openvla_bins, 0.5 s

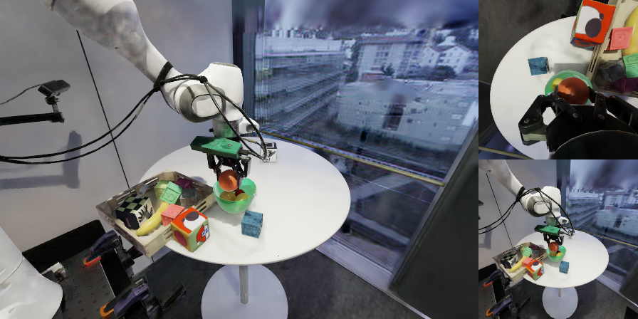R -33 71 656, 1 88 48, -91 -19 38, 70. Camera 502, -1 -88 -47

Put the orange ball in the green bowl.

127 153 143 128 128 128 88
